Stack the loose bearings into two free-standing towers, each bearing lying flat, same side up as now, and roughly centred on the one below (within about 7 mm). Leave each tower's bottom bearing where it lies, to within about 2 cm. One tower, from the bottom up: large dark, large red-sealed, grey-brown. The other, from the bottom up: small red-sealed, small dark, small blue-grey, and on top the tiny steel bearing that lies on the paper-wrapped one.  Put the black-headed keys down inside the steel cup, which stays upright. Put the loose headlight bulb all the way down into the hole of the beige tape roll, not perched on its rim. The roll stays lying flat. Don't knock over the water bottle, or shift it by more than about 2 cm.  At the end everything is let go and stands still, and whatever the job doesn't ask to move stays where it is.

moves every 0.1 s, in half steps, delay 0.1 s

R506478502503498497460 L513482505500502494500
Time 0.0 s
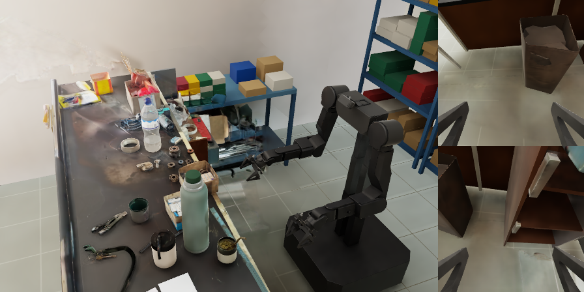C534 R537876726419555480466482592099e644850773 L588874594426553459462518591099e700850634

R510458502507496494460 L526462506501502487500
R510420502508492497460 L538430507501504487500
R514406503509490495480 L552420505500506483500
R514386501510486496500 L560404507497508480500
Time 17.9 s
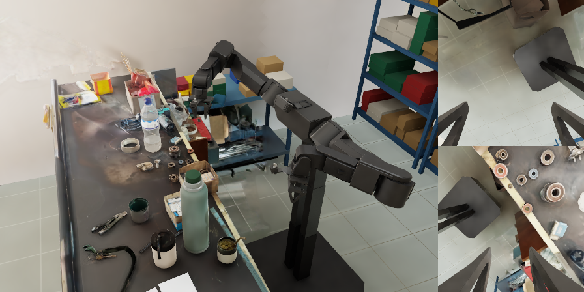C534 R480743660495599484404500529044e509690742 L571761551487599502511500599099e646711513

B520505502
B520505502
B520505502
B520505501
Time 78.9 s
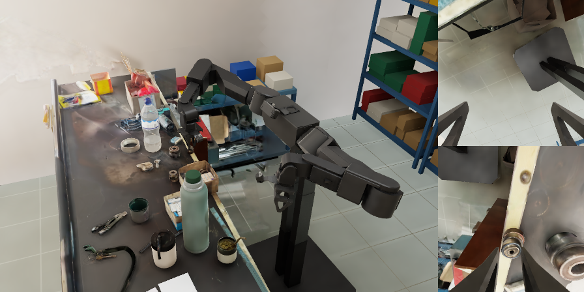C534 R468781659501600501414501449026e483707727 L557761538487599501510500599099e633711502

R468466474499510506500
R453482460501516507500
R439486447499520511500
R449492453500516509500
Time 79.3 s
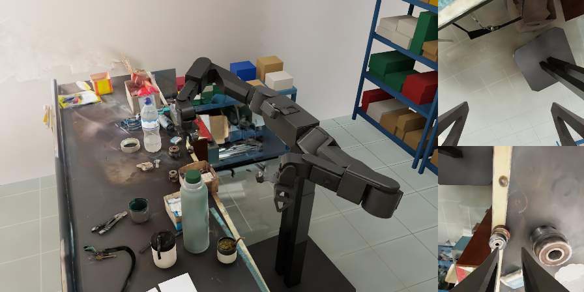C534 R463776654498600500410498457026e482704724 L557761538487599501510500599099e633711502

R450494456499516506500
R445500452499520506500
R443500448499520506500
R446498445497520505500
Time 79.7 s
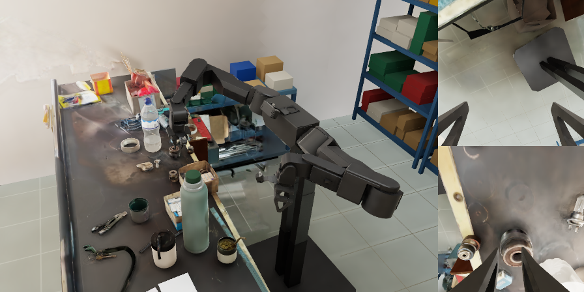C534 R453775645492600500405493469026e477703715 L557761538487599501510500599099e633711502

R444500446497522505500
R446500450499520506500
R449500449497518505500
R454498453497518505500
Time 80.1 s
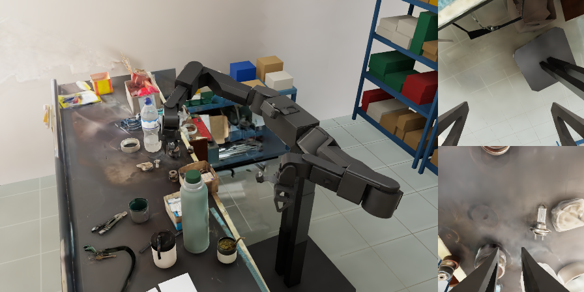C534 R443775636487599500402488483026e473702705 L557761538487599501510500599099e633711502

R459498460497516505500
R475500473498508504500
R479502479499508502500
R479502479499508502500
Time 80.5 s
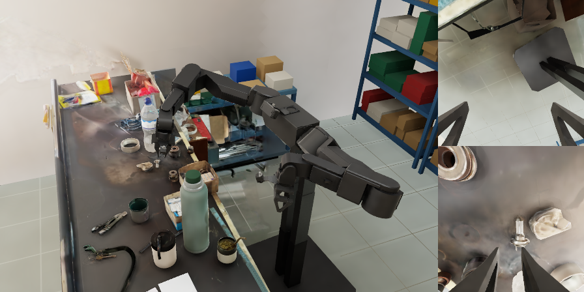C534 R436775630484599500402484492026e470702698 L557761538487599501510500599099e633711502

R480502477499506502500
R484502479499506502500
R486502482499506502500
R491502487
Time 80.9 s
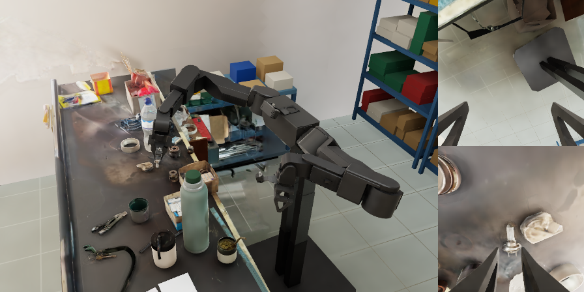C534 R433776627482598500402482497026e469703695 L557761538487599501510500599099e633711502

R496506489
R497512492
R498516495
R498512495
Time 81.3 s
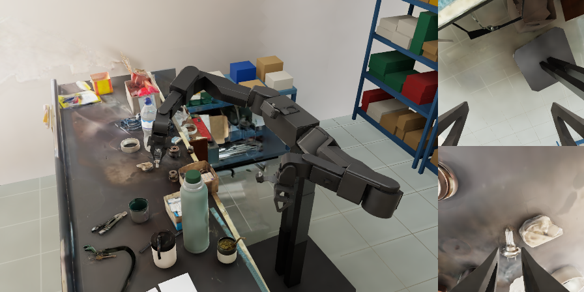C534 R433777626483598500402483498026e469703694 L557761538487599501510500599099e633711502

R498504495
R498502495
R498502495
R498502495
R498502495
R497502496
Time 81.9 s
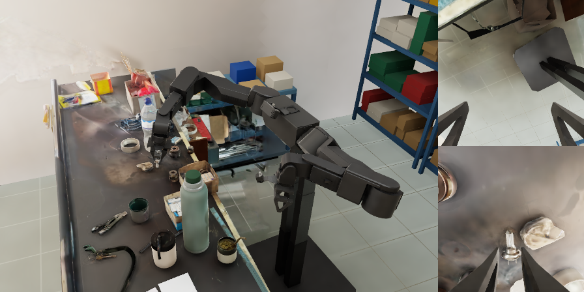C534 R433778626483598500402483498026e469704694 L557761538487599501510500599099e633711502

hold
hold
hold
hold
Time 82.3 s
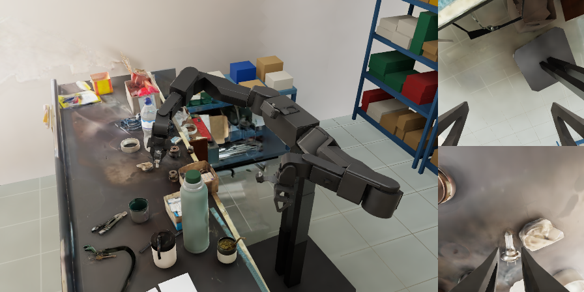C534 R432778625482598500402482498026e468704693 L557761538487599501510500599099e633711502

R499514506
R497526510
R499532515
R499522515
R497516516
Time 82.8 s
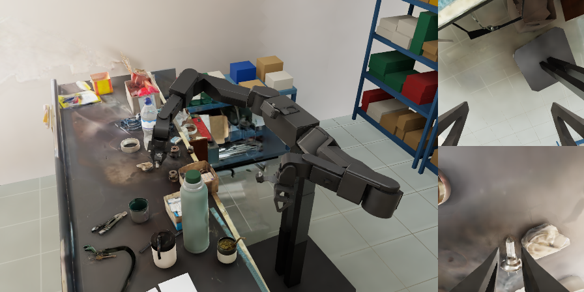C534 R432782625482598499402482497026e468706693 L557761538487599501510500599099e633711502

R497514516
R498518519
R499518517
R499516517
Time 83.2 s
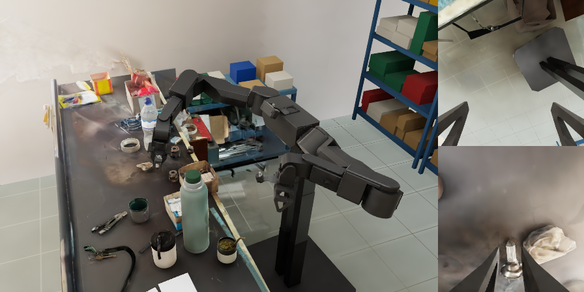C534 R432785626482598499402482497026e467707693 L557761538487599501510500599099e633711502

R499514517
R499510517
R500506513
R499502511
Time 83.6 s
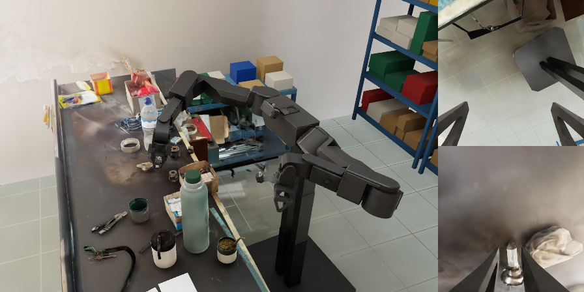C534 R432787627482598499402482497026e467708693 L557761538487599501510500599099e633711502

R499502511
R499502511
R499502511
R501500507
hold
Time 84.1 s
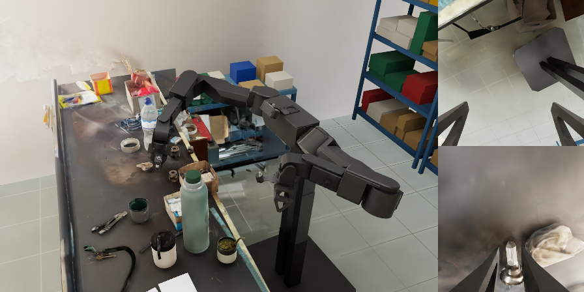C534 R431788628482598500402482497026e467708694 L557761538487599501510500599099e633711502

Re499506506
Re499506506
hold
R500492496
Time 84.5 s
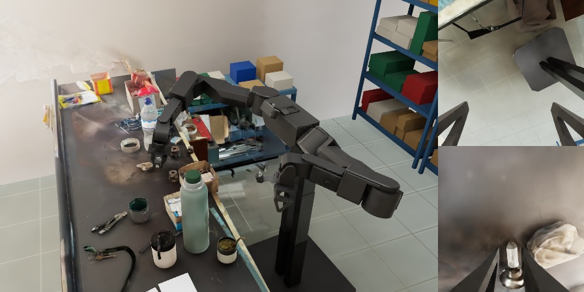C534 R431789629483598501402483498026e467710695 L557761538487599501510500599099e633711502

R500492496
R500492496
R501494498
hold
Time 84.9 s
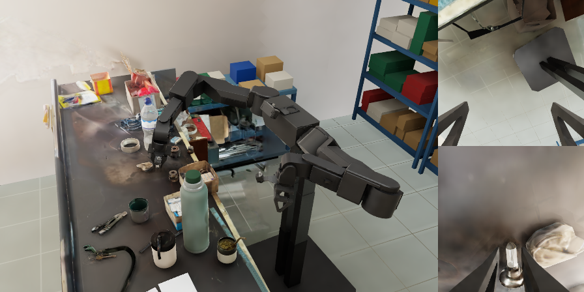C534 R431788629482598500402482498026e467710695 L557761538487599501510500599099e633711502

hold
hold
R500498500500498500474
R500498500500498500474
R497498501500500500488
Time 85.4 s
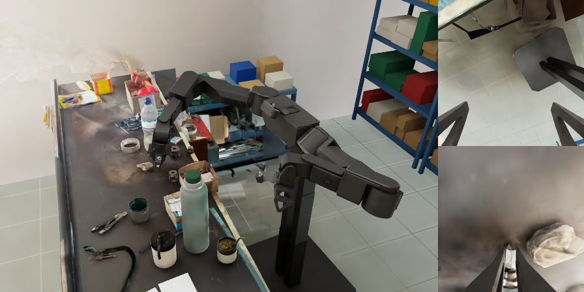C534 R432788629483598500402483497012e467710695 L557761538487599501510500599099e633711502

R497498501500500500489
R497498501500500500489
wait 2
R499480502
R499460502
R510446516493506501490
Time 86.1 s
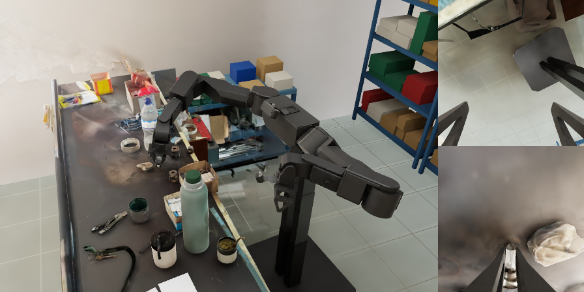C534 R432787629483599501401483497012e468709696 L557761538487599501510500599099e633711502

R519442529487510505490
R543444558481512502490
R558444568479514501490
R562436574478514500490
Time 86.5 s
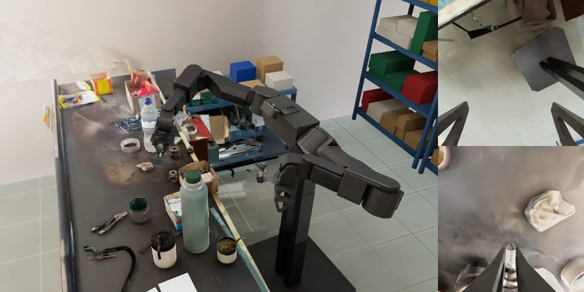C534 R434779635481598495402481505012e472706706 L557761538487599501510500600099e633711502

R565434572478512500490
R555442562479512501490
R545452553482510500490
R539458548485510499490
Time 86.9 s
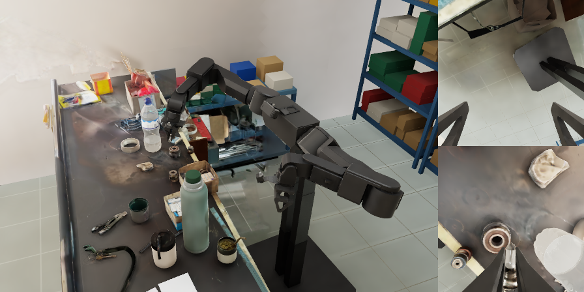C534 R445766652479596481404483522012e487707731 L557761538487599501510500600099e633711502

R526470528489506499490
R515474534488506497490
R512474548486506493490
R505466569483514494490
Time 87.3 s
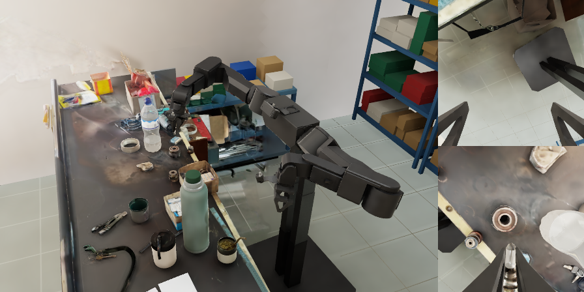C534 R450762659480595476405487527012e495709740 L557761538487599501510500599099e633711502

R500478547488512497490
R484486541489508495490
R478488550487506489490
R465488572485514486490
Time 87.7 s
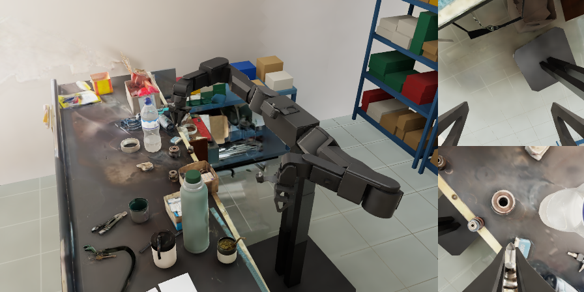C534 R451759670485593467406496532012e505713749 L557761538487599501510500600099e633711502

R473490551491512491490
R465496545493510492490
R464500547491506487490
R449508564491512482490
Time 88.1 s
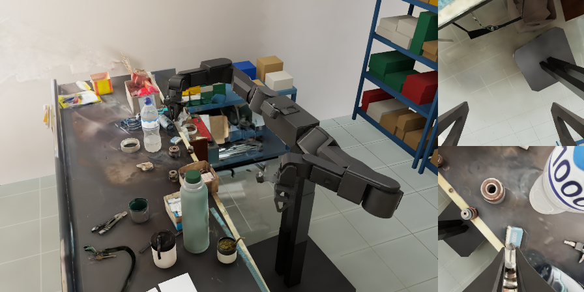C534 R446757681490591461407506537012e508715751 L557761538487599501510500600099e633711502

R463512544495510487490
R462520542498510486490
R460518541493504481490
R445522555494510480490
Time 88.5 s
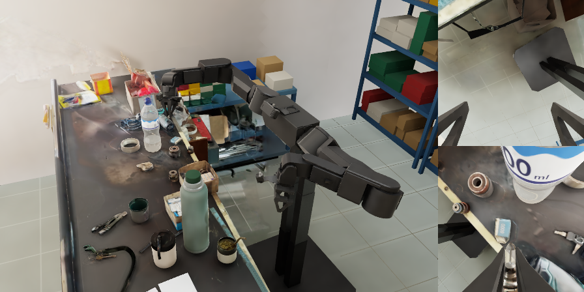C534 R440758690496589455410516539012e507715750 L557761538487599501510500600099e633711502

R458520542498510486490
R453520528498512486490
R445522518495512482490
R431528523500516482490
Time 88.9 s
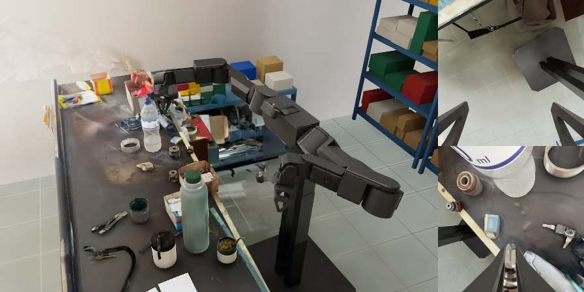C534 R431760697503587450414527543012e500714746 L557761538487599501510500599099e633711502

R432528503501520485490
R432526485502524487490
R437526470501522489490
R443522457502520492490
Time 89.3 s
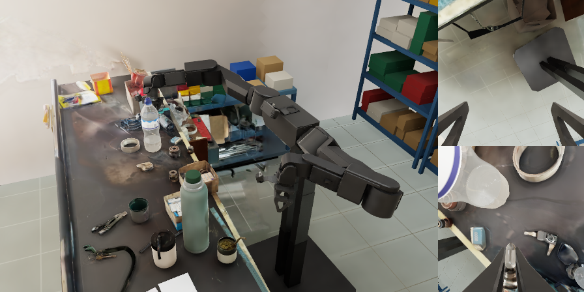C534 R418764697504586449423535554012e489713736 L557761538487599501510500599099e633711502

R448522451503520495490
R452522444502518496490
R472518462503508495490
R473520463503510495490
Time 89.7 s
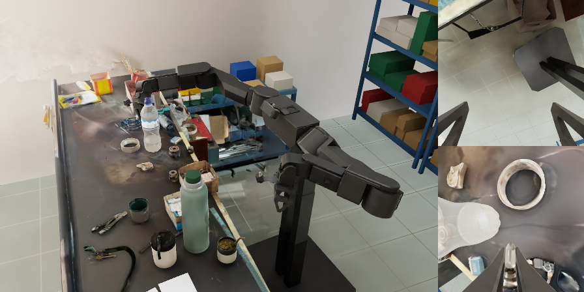C534 R408767687499585448432538563012e482713727 L557761538487599501510500599099e633711502

R459520456500518496490e474518467
R456522443502518496490e469524458
R471514449499508497490
R474506452498506499490
